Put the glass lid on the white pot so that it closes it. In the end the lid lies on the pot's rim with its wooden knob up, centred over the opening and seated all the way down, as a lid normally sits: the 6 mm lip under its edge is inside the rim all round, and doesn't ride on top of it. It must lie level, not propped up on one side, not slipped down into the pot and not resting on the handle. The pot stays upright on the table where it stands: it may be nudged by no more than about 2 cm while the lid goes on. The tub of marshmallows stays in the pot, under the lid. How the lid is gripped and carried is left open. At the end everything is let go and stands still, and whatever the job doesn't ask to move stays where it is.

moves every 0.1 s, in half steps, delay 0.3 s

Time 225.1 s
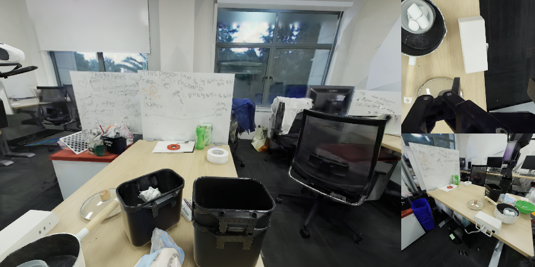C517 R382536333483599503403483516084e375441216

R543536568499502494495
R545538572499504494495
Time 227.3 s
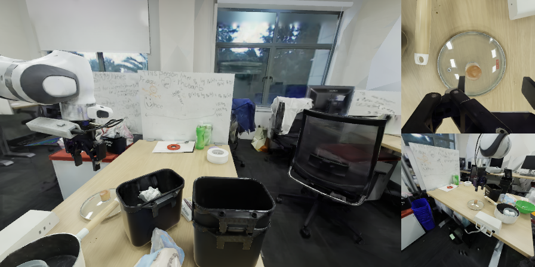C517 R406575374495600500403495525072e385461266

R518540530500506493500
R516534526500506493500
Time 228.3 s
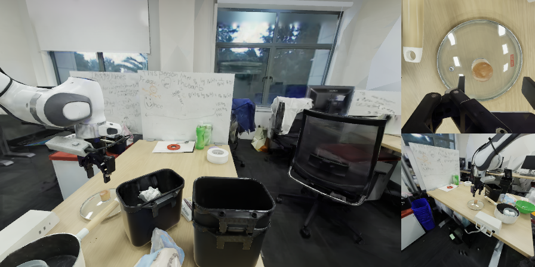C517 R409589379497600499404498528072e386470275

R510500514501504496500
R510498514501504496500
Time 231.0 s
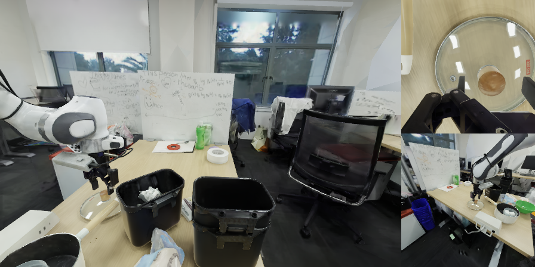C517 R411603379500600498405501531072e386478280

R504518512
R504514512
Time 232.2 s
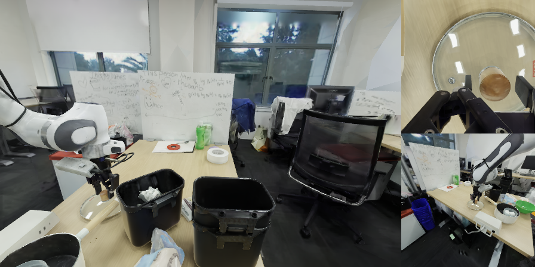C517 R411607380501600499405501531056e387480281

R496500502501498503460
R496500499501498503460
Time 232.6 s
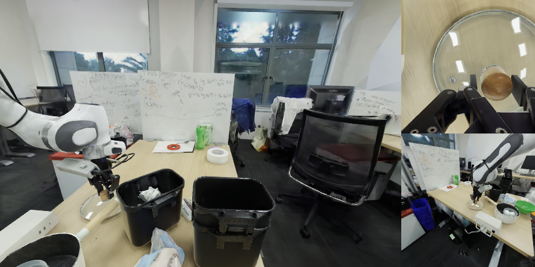C517 R412608381501600500405501531042e387481282

R496502499499500502464
R496502499
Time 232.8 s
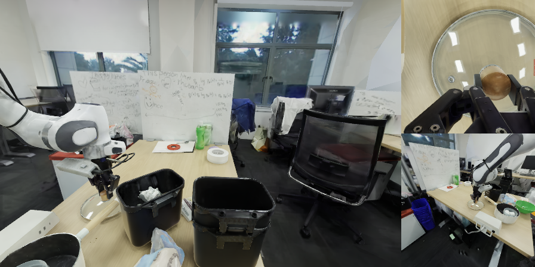C517 R412608381501600500405501530037e387481282

R497502498
R497502498
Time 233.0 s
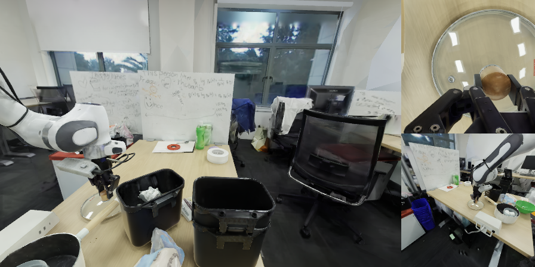C517 R412607381500600500405500530037e387481282

R497502498
R497502498
R497502498
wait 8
R496486495
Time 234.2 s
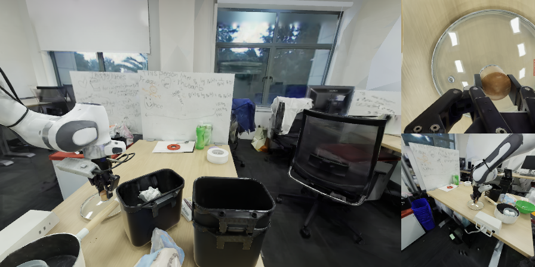C517 R411607381500600500405500530037e387481282

R493472493
R486440488
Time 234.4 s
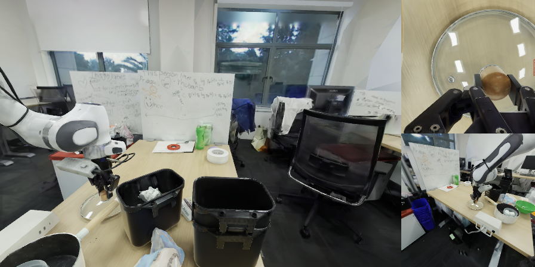C517 R411607381500600500405500530037e387481282

R481408485
R476364479
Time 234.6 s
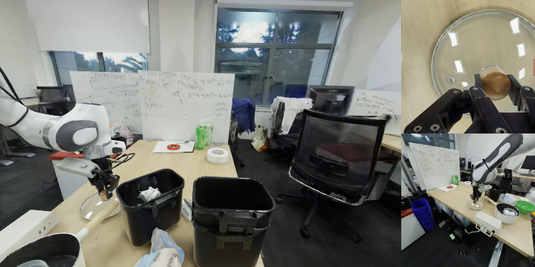C517 R411607381500600499405500530037e387481282

R474328470
R481354468
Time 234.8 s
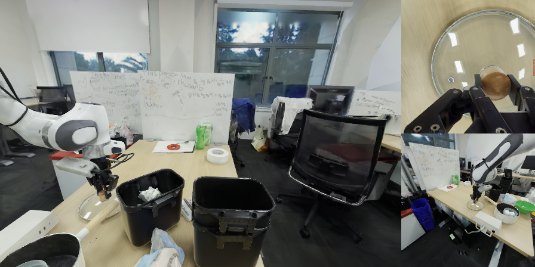C517 R410607381499600498405499530037e387480281

R487362435503504495490
R493374405503506495490
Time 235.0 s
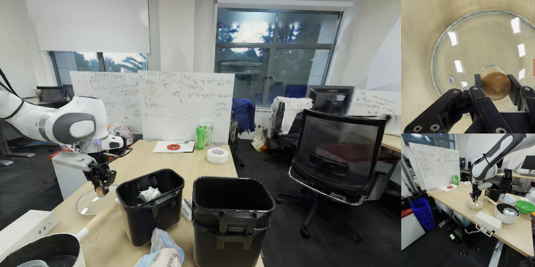C517 R408600381498600498404499529037e386477279

R501404382502506494490
R510426369502506494490
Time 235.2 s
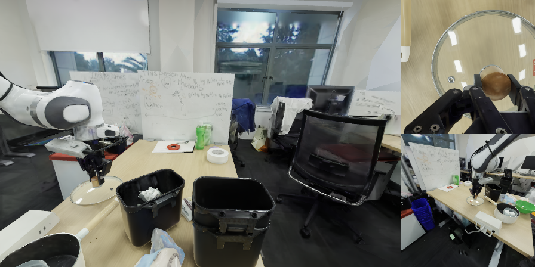C517 R406590380498600499404498528037e385471275

R515446365502506494490
R520462390503504492490
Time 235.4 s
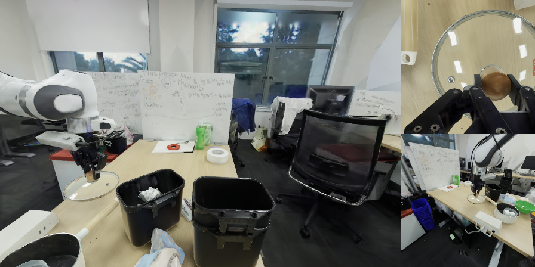C517 R404583376497600499404498528037e384466271

R521470395506502492490
R524476398507502493490
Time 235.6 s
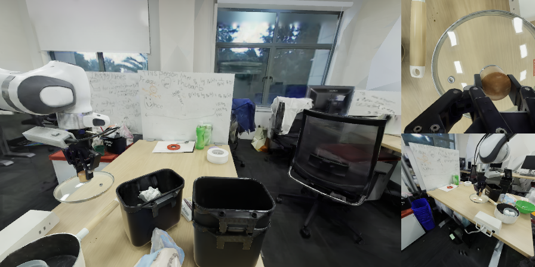C517 R404579368497600497404498529037e383460265

R527478390507500493490
R526476406507500493490
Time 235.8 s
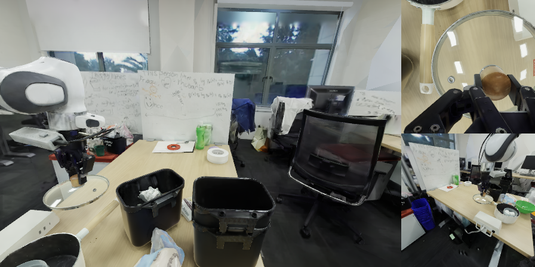C517 R404578361496600496405498530037e383456260

R528474403508498491490
R528472400510498492490
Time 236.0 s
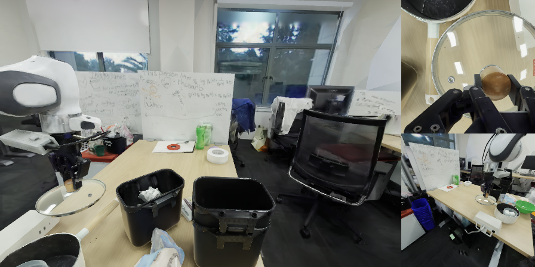C517 R405579355496600495405498531037e383454257

R526474392510498492490
R523474407509498494490
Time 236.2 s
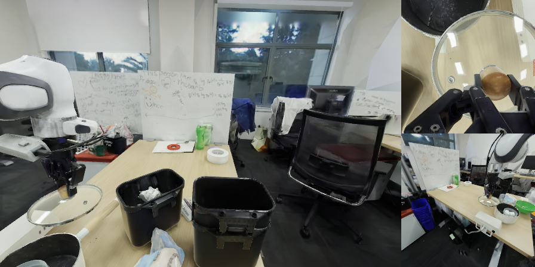C517 R406579349496600495405498531037e383452253

R523474404509498494490
R522476401510498492490
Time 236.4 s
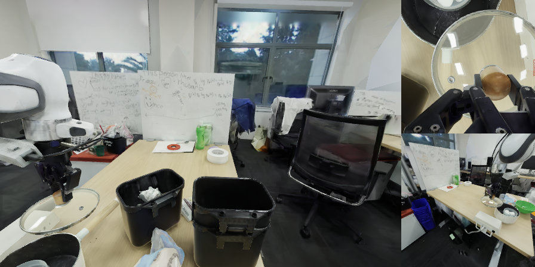C517 R407579343497600495405498531037e382450249

R525478396510498492490
R522478408510498492490
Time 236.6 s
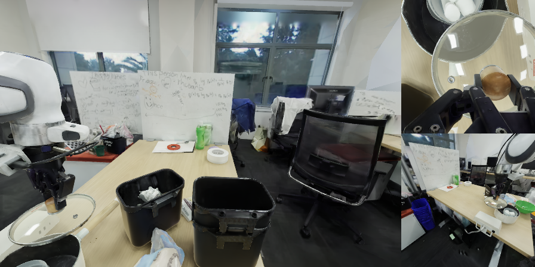C517 R408579336497600495405498531037e382447244

R519476416509498494490
R517476426509498494490
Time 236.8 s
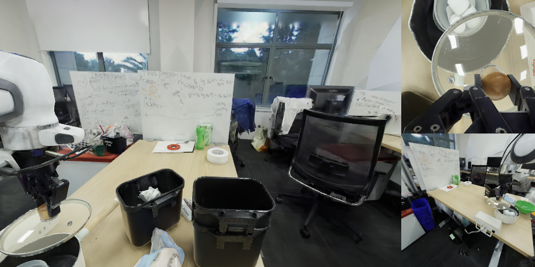C517 R408579331497600495405499531037e382446240

R515478435509498494490
R517480444512498494490
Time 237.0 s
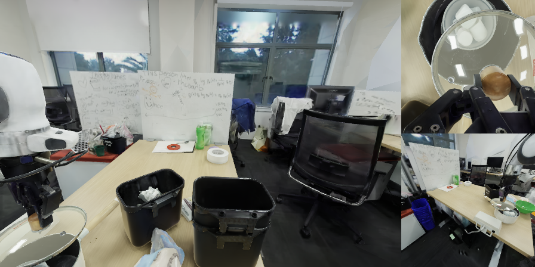C517 R409580324497600495405499531037e382444236

R517480451512498494490
R517480458512496494490
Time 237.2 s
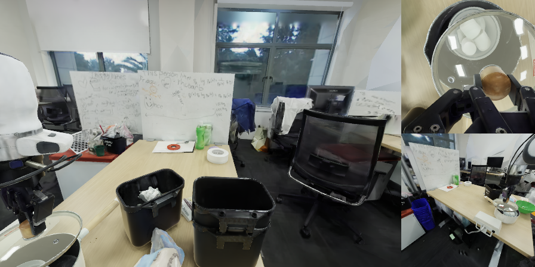C517 R410579320497600494405499531037e381443233

R515480464509496494490
R513480467509498494490
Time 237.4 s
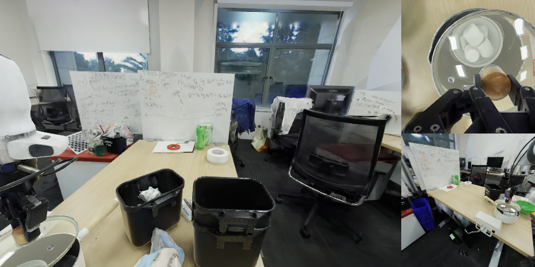C517 R410579317497600494405499532037e381443230

R513482470509498494490
R514482469509498494490
